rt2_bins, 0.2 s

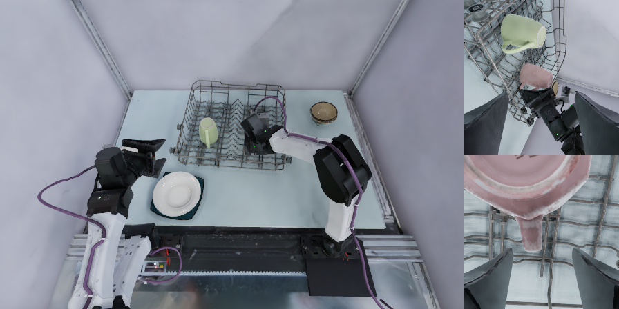R 373 -77 59, 58 -3 -82, 2 -100 5, 62. L 263 262 233, 89 -13 -44, 42 -15 90, 69. Camera -119 12 855, 51 2 -86, 1 -100 -2

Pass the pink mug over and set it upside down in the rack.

0 128 128 128 127 128 128 39 128 128 128 128 128 128 41
